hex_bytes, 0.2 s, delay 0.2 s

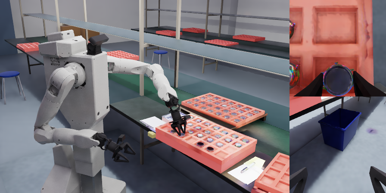R -83 904 1449, 88 33 -36, -38 0 -93, 89. L 238 853 1650, 31 88 -37, -76 -1 -65, 42. Base. Camera 952, 0 34 94, 100 0 0

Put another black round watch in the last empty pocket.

80080080080080080002971C7F36E98087F88159E3800800800
